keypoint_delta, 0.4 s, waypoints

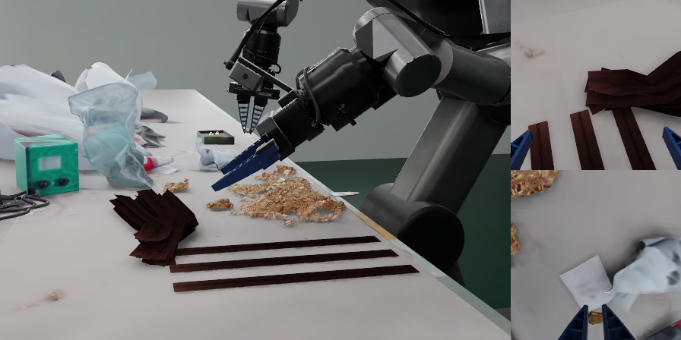R -17 212 1457, -14 99 -3, -99 -14 4, 11. L -39 184 817, -81 59 3, 5 1 100, 101. Camera 311, 0 21 98, 100 0 0

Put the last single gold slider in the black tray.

R393516596447493514470489519
